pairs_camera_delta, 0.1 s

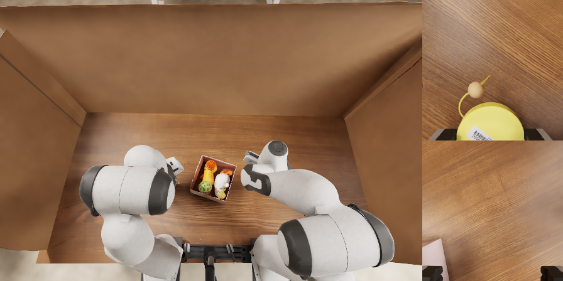R 243 143 1085, 1 41 91, 86 46 -21, 77. L -224 206 1166, 6 50 86, 83 -50 23, 49. Camera 1223, -1 -42 -91

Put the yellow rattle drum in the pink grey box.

R: position x=+6 y=-1 z=+0 rotation rx=-0.3 ry=+0.1 rz=-0.1 grip=+1 | L: position x=+0 y=+0 z=+0 rotation rx=-0.1 ry=+0.0 rz=-0.1 grip=-44
